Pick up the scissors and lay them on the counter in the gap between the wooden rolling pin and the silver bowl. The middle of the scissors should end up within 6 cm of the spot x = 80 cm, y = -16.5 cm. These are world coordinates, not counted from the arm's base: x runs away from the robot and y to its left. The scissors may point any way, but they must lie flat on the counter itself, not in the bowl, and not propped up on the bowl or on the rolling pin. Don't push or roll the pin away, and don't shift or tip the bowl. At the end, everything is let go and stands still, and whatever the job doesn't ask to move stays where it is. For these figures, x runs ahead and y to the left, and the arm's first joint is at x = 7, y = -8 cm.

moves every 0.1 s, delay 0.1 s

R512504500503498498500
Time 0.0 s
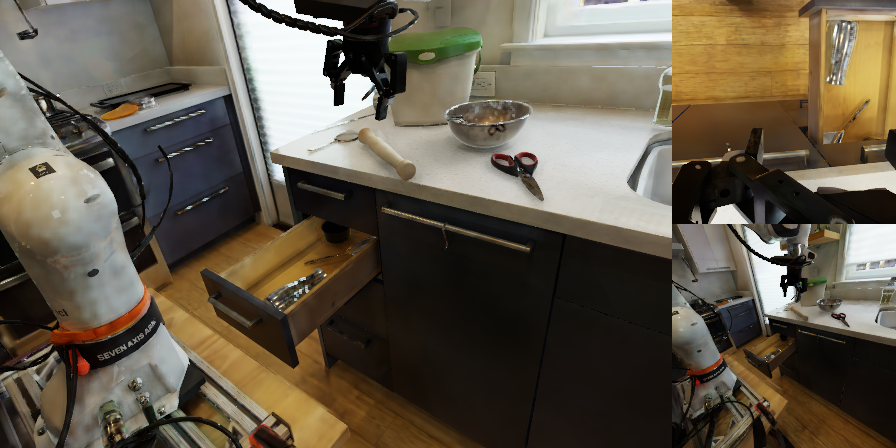C530 R503551418480598503428483568084e415462358

R525507499505495496500
R538511498508492494500
R546514498510491493500
R550515499511491493500
R537510500508493496500
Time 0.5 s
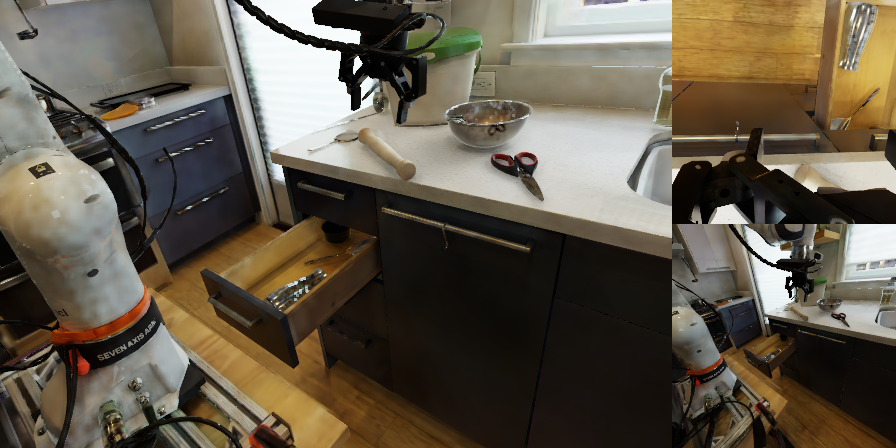C530 R515555417487599509422484560084e418463360

R538509501508493495500
R542509503509492494500
R548510503511491493500
R541508501509492494500
R543510500509492494500
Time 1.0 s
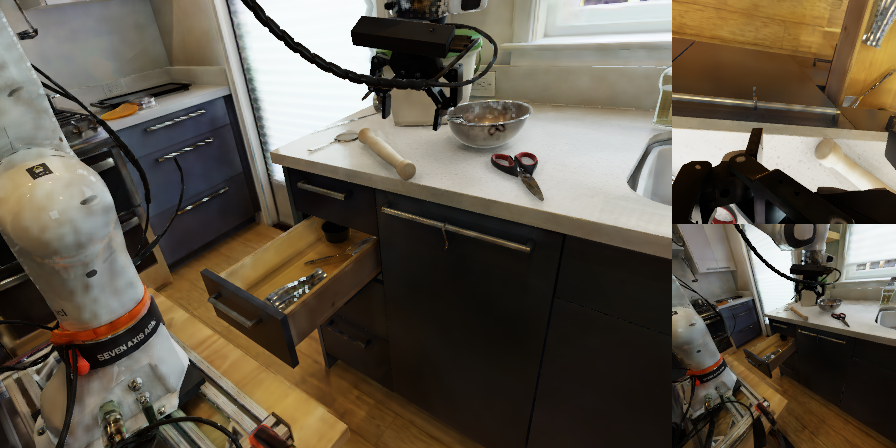C530 R528559416492598519415484551084e424464363

R546510501509491493500
R551511501510490493500
R543509501508492494500
R545510500508492494500
R547510502509492493500
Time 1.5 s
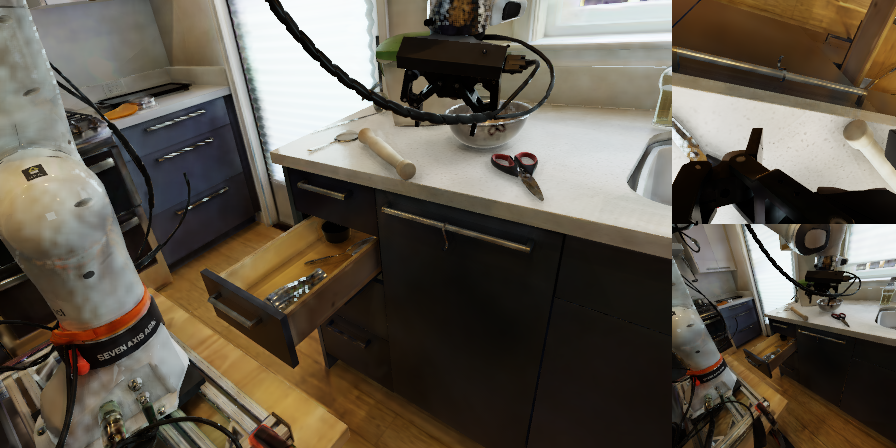C530 R542563416497596528410485541084e432467368

R552511501511491492500
R544509500508492493500
R546511499508492493500
R549511501509491492500
R553511502510490491500
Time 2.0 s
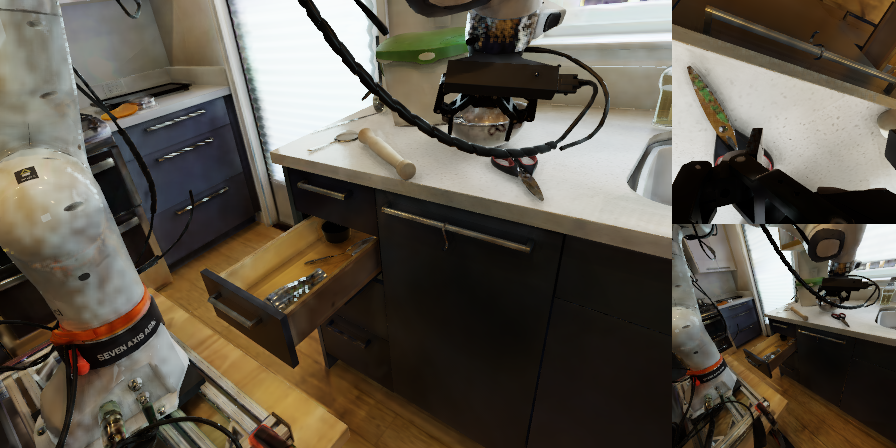C530 R556567415501592539405488530084e442472373

R545510502508492493500
R544511502508492493500
R542509504509492494500
R540507504509491494500
R536506503508492495500
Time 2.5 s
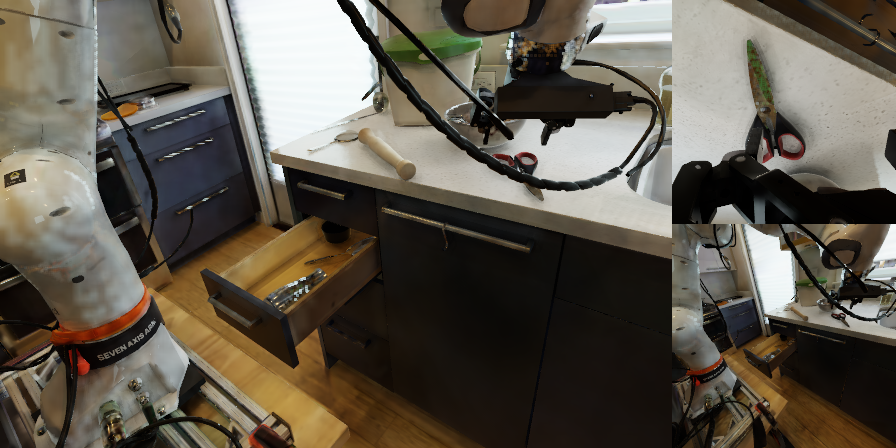C530 R571571414506588548402495521084e452478375

R529505503507493496500
R525503504506494497500
R521502505506495497500
R518501505505495498500
R515500504505495498500
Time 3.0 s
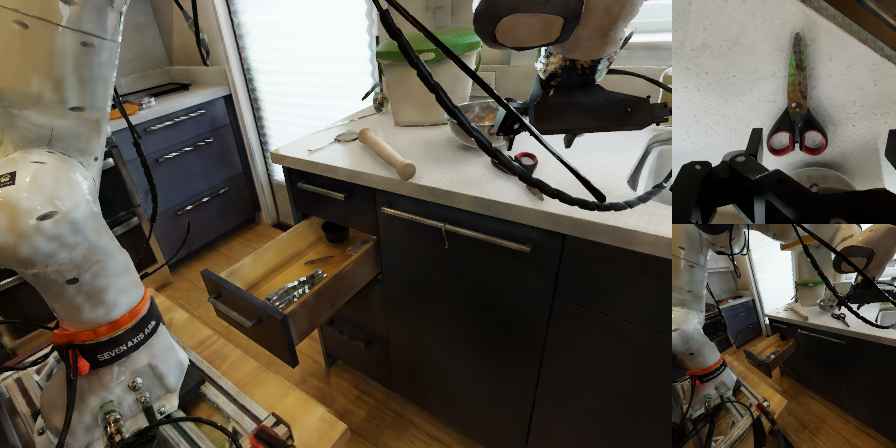C530 R579574414507585552401498516084e459484375

R514500504505496498500
R514500503505496498500
R513500503505496498500
R511500503504496499500
R508499503504497499500
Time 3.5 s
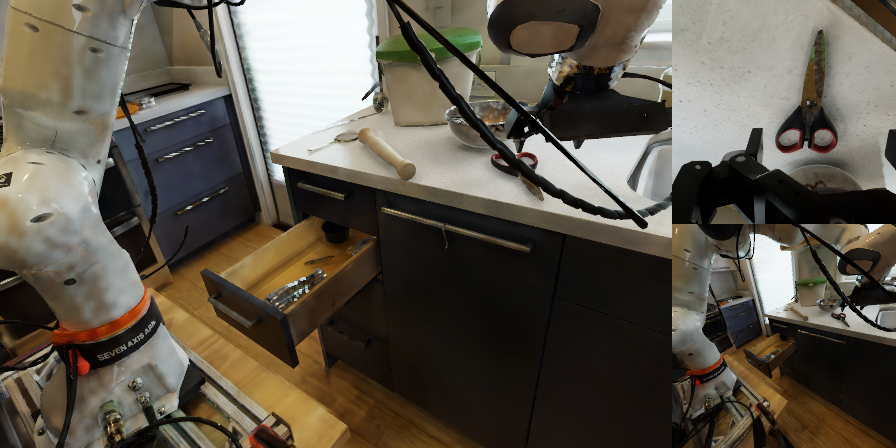C530 R583575414507583555401500513084e463487375

R506498504503498499500
R504497504503498500500
R503497504503498500500
R503497503503498500500
R503498502
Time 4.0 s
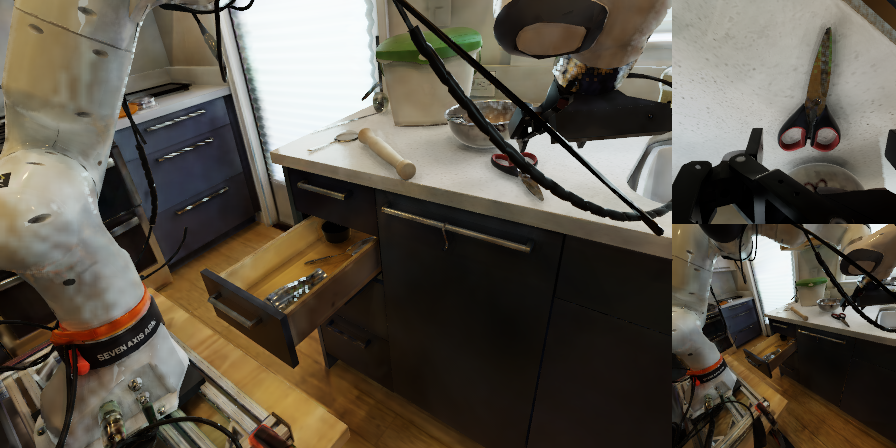C530 R584574415506583556401500511084e464488375

R502500501
hold
hold
hold
hold
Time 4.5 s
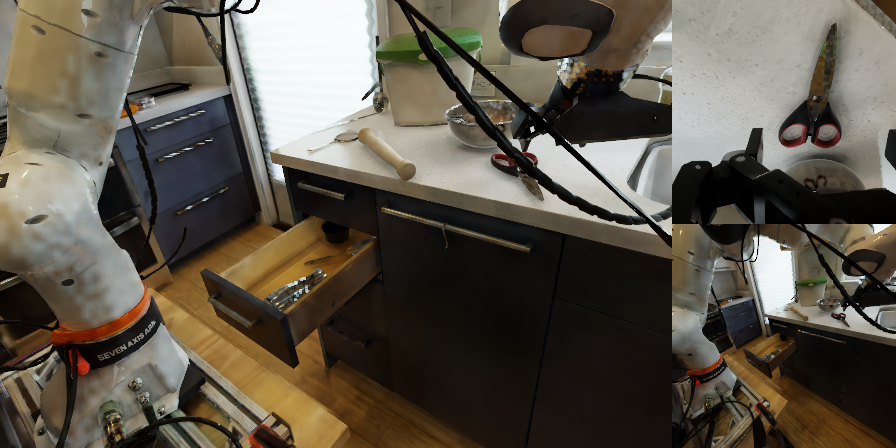C530 R584574415506582557401500510084e465489374

hold
hold
R498509508500500500488
R496518518500500500488
R495528527499500500473
R496533530499500499482
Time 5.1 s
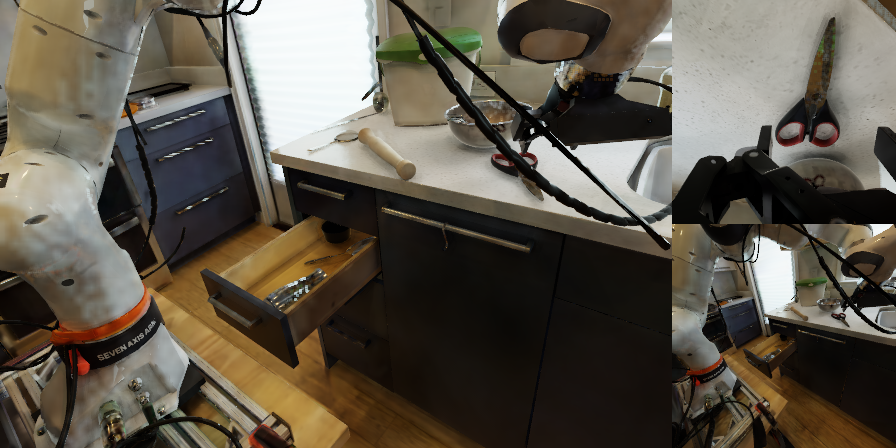C530 R583577419504581558400498509072e466490375

R497533528498501498483
R499526520498501498492
R499522512498502498500
R500519507499502498500
R501517504
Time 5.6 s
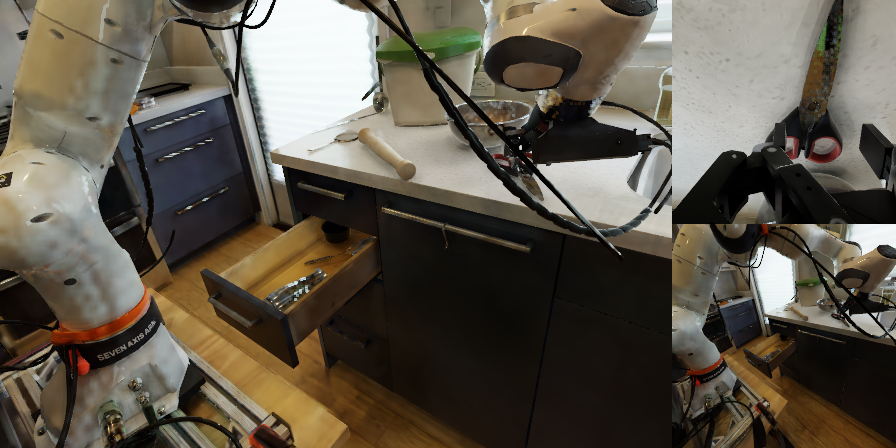C530 R582587428503581558400498509054e468494379

R501517503
R500515503498501498500
R500513502498501498500
R501512502498501498500
R501510501499502498500
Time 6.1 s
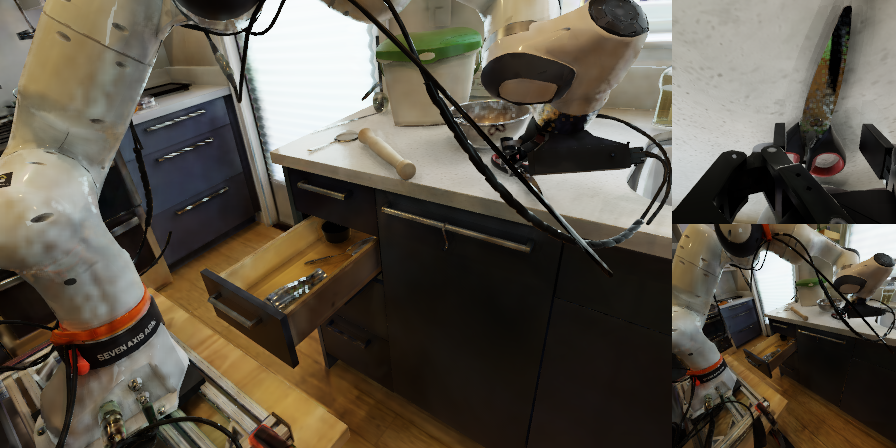C530 R582591429503581558400498508054e469495380

R502509501499502497500
R502509501499502497500
R501508500498501498500
R500507500
R500505499
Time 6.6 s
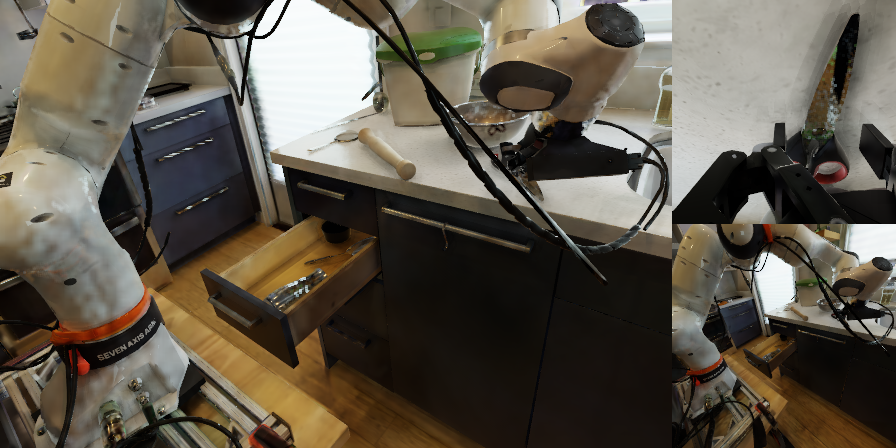C530 R582594429503581558400498509054e469496380

R501504499498501498500
R501503499498501498500
R501503499498501498500
R500503499
R499503500
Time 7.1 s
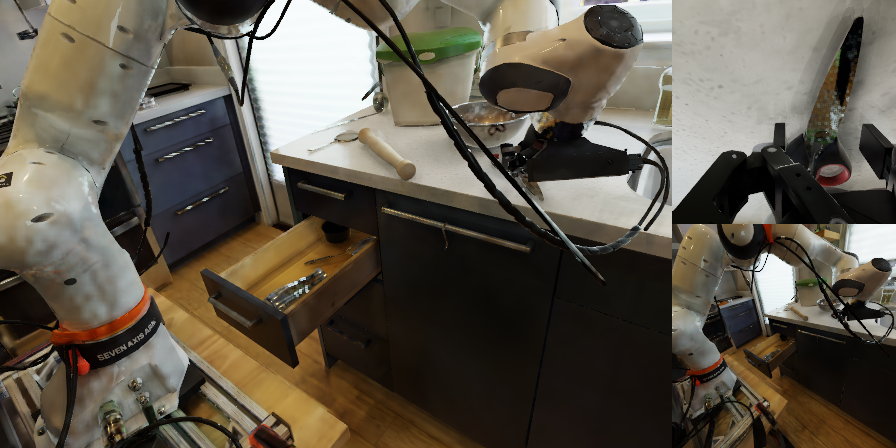C530 R583594429505581558400499509054e469496380

R498502499
R498500498
R498499498
R499498498
R499498498
